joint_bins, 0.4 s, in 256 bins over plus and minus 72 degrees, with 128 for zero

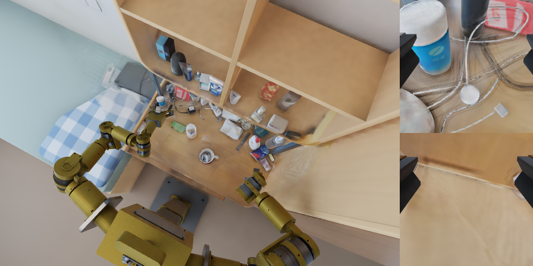R joints -111 -91 129 -113 -25 -60 142, 384 -330 232, 5 -18 -98, 96 27 0, 67. L joints 36 72 -24 -106 -11 114 -89, 568 325 149, 68 17 -71, 28 -96 4, 73. Camera 255 -60 1500, 19 9 -98, 45 -89 1

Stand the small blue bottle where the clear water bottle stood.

128 128 128 128 128 128 128 193 124 144 127 160 129 139 108 198
